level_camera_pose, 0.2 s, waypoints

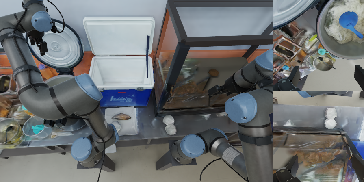R 414 606 366, -2 98 18, -99 0 -13, 87. L -567 590 652, -39 91 -12, 71 22 -67, 88. Camera 1234, 1 84 54, 100 -2 0
R603651341498598518401500487087 L358648413461591488571522433088

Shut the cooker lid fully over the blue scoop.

L361633420453588496556527422088
